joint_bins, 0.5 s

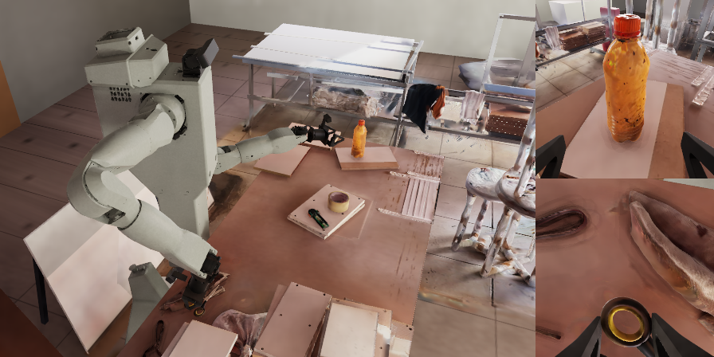R joints -22 -103 76 119 56 48 32, 163 -503 79, -35 3 -94, 10 100 -1, 38. L joints 6 4 26 -91 2 20 0, 640 558 161, 87 44 -21, 45 -89 0, 89. Camera 550 -1527 1307, -10 82 -56, 99 12 0

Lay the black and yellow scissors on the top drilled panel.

144 146 77 156 34 99 213 71 128 128 128 128 128 128 128 255
